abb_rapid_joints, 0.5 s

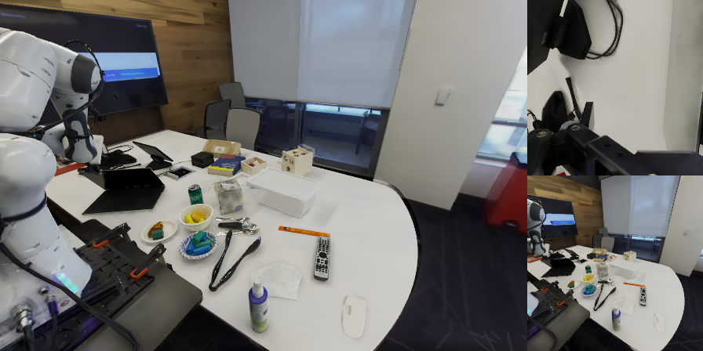R joints 30 48 31 -102 -115 143 21, 611 -419 210, 32 -64 -70, -42 56 -71, 88. Camera -636 33 678, 47 -75 -47, -85 -52 -3
MoveAbsJ [30.3,48.5,31.5,-102.3,-114.6,142.6,21.1], vmax, fine, tool0;
g_MoveTo 88.0;

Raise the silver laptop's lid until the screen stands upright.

MoveAbsJ [30.4,54.7,32.0,-87.0,-104.0,145.0,4.1], vmax, fine, tool0;
